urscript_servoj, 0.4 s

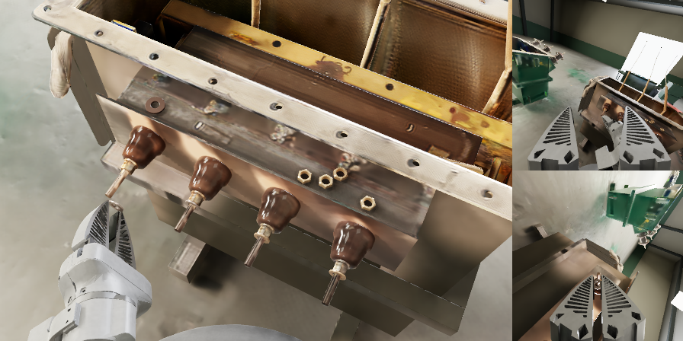R joints -36 -6 -101 -86 -85 -60 51, 507 181 782, 83 26 -49, 25 61 75, 16. L joints 141 -18 -9 -168 -17 32 -11, 353 263 976, 93 0 -37, 13 -94 32, 119. Camera 246 -39 1433, 47 5 -88, 10 -100 0
servoj([-0.6207, -0.1053, -1.7556, -1.4989, -1.4764, -1.0438, 0.8888]) # right
rq_move(221) # right
servoj([2.4631, -0.3141, -0.1533, -2.9287, -0.2902, 0.5581, -0.1933]) # left
rq_move(2) # left

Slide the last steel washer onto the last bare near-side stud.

servoj([-0.6174, -0.0066, -1.7551, -1.3844, -1.5467, -1.0252, 1.0011]) # right
rq_move(230) # right
